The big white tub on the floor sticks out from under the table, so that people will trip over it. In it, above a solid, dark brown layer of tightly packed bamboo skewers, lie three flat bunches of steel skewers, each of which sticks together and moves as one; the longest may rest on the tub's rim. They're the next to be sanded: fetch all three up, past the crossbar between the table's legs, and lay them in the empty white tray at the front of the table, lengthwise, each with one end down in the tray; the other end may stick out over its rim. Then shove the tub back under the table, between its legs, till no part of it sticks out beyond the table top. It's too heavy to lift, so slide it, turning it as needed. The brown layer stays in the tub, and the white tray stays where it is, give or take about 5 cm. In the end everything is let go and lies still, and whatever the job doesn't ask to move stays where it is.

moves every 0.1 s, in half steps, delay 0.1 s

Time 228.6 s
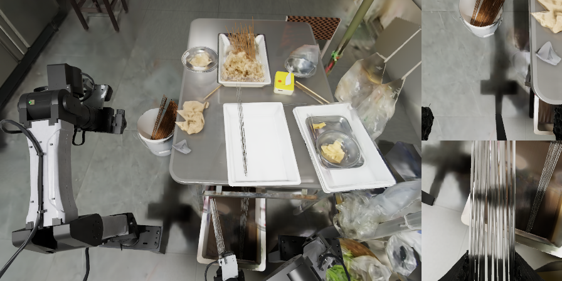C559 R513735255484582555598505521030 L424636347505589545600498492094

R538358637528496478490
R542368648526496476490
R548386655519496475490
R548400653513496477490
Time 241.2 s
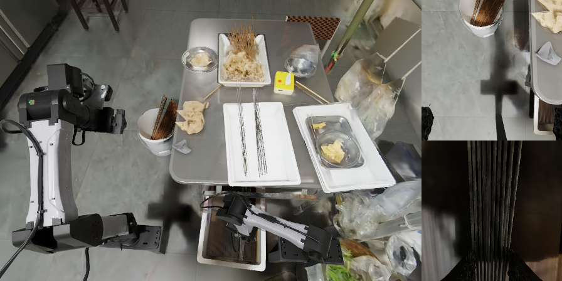C559 R544821301506597524599497487028 L424636347505589545600498492094

R439404500499506504490
R448412497499506504490
R458422493499506503490
R477450493498506501490
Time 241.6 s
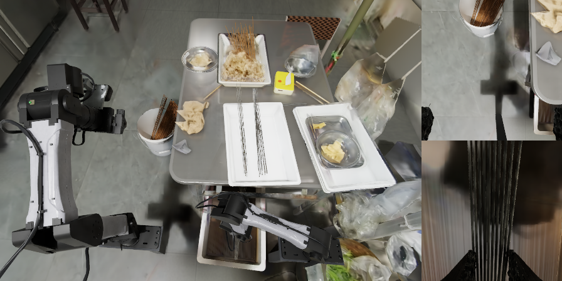C559 R536807302504597525599499487028 L424636347505589545600498492094

R489472493
R494486494
R494488494
R490486497
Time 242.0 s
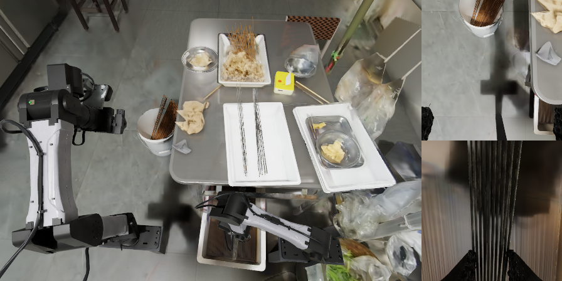C559 R535804301505597524599498485028 L424636347505589545600498492094

R487488498
R485490501
R488494502
R496498499
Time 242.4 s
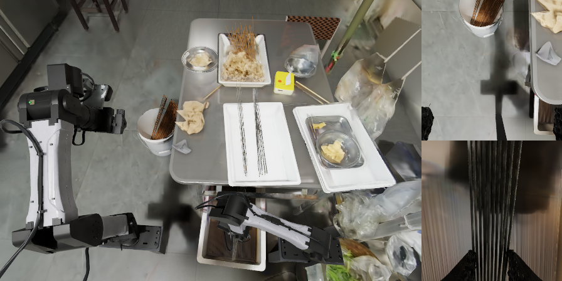C559 R534802301505597524599499484028 L424636347505589545600498492094

hold
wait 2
R497486472500496500490
R494472445499494498490
R489450406501490496490
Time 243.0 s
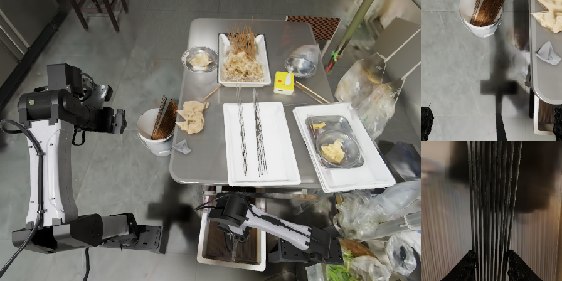C559 R534801298505597524599498485028 L424636347505589545600498492094

R483438388501490496490
R485424374501492496490
R493418369502494495490
R507408373504498492490
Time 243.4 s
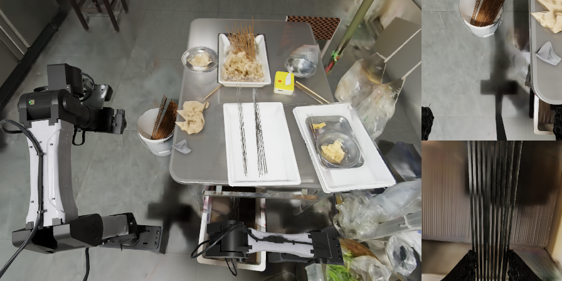C559 R528790278502597524600498499028 L424636347505589545600498492094

R518402380506498487490
R524386403512498485490
R529370423519498483490
R535352454527496480490
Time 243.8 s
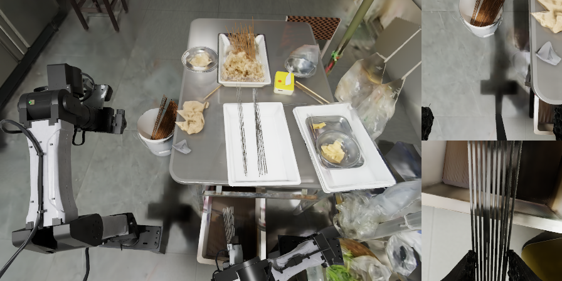C559 R525776257498597524600500508028 L424636347505589545600498492094

R542342480535492480490
R546332512542490480490
R541328528546486480490
R536322543549486481490
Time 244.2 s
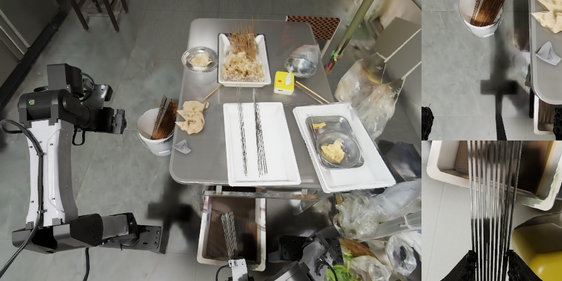C559 R526748244498595531599497516028 L424636347505589545600498492094

R532318550549484483490
R537322578547488484490
R544328603544492485490
R548350640537496485490
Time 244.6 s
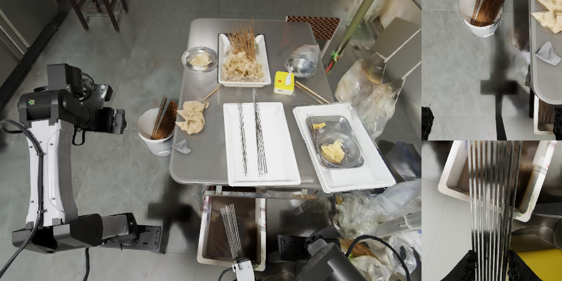C559 R528722247497590542598493521028 L424636347505589545600498492094

R548370665531500485490
R552396689526502483490
R554412689519500481490
R549424682515494482490
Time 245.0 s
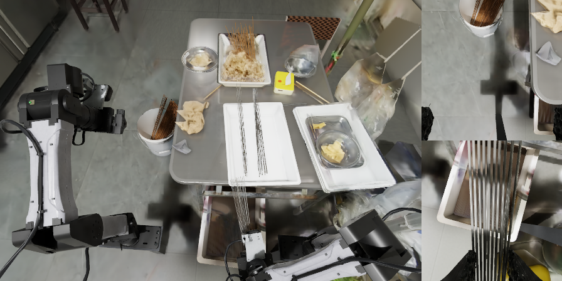C559 R533702268499588547599494513028 L424636347505589545600498492094

R548430678511492483490
R546436672509488482490
R545440670507486483490
R540444668504484488490
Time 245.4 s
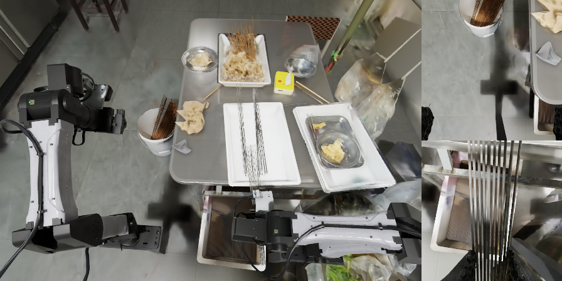C559 R542692296505589546600493504028 L424636347505589545600498492094

R525440667502482495490
R511436669501482504490
R503432676503480509490
R506444684504480511490
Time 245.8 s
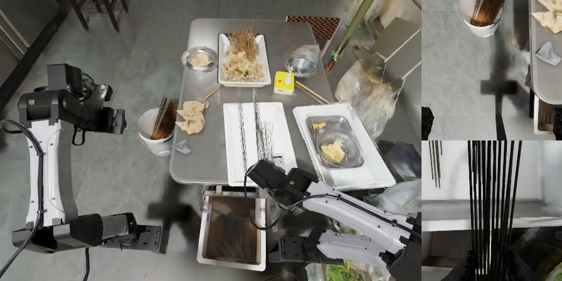C559 R554686320512590542599488499028 L424636347505589545600498492094

R511452688504482511490
R516462691505482515490
R520468696508484516490
R521494692512484517490
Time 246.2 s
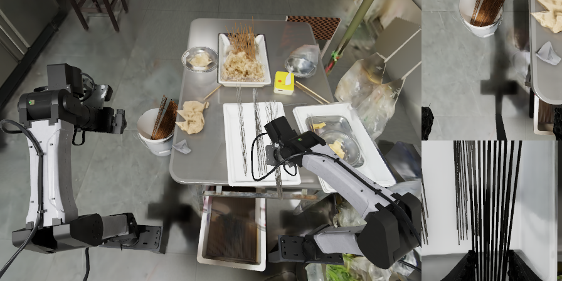C559 R561682344509593536600491498028 L424636347505589545600498492094

R524518688513486514490
R514546654513486514490
R505562627515488512490
R494556595518488511490
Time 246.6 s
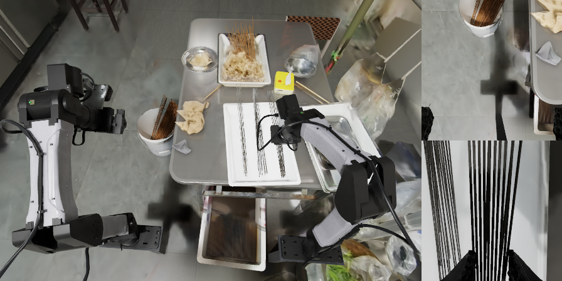C559 R568689364505595532600495499028 L424636347505589545600498492094

R490550582522490509490
R491542566522492509490
R496544556517494507490
R497536554517496507490
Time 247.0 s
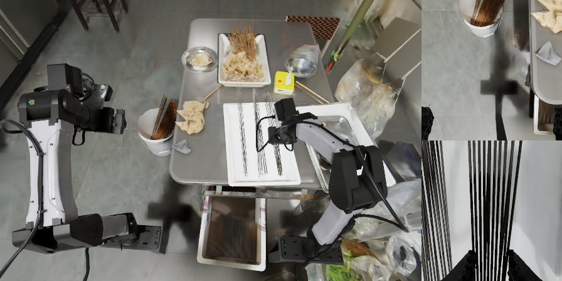C559 R567697369503594533600496502028 L424636347505589545600498492094

R499530553517498507490
R500522551517498507490
R500518549515498506490
R500516544512498504528
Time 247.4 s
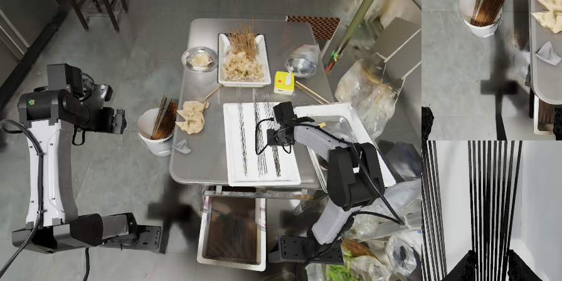C559 R567702370502594535600497503028 L424636347505589545600498492094

R501512540512498504528
R502512537510498505523
R502514531508498504500
R503514528506498504500
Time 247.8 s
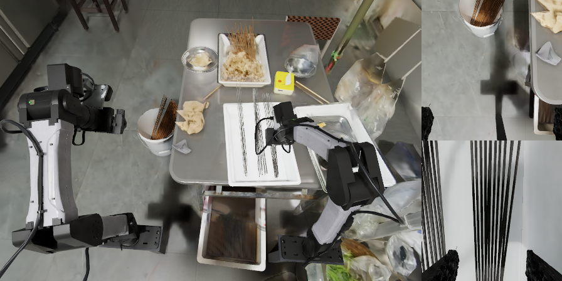C559 R567702372501593538600498503054 L424636347505589545600498492094

R503514528506498504500
R502512525505498502500
R498506518
R496498512
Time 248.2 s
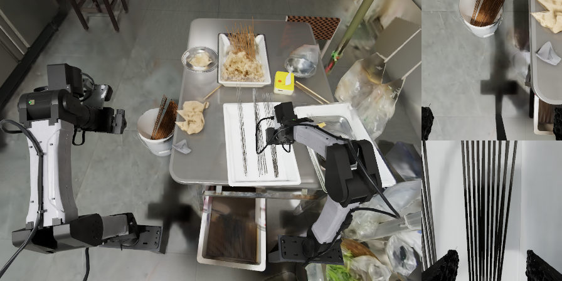C559 R568705374501592539600498502054 L424636347505589545600498492094

R497494510
R498496505
hold
hold
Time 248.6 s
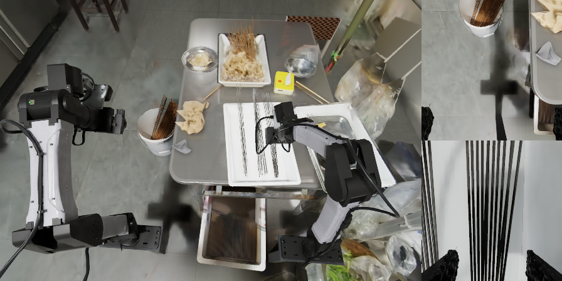C559 R567705375500592540600499503054 L424636347505589545600498492094

hold
hold
hold
hold
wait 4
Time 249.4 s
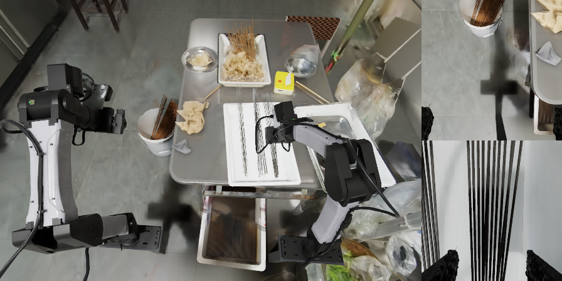C559 R567704376500591541600499503054 L424636347505589545600498492094

hold
R501476497 L522526484
R501450497 L544550468498502501500
R503412497 L571582446
R506382492 L581588439
R530362477 L581596439507494502460
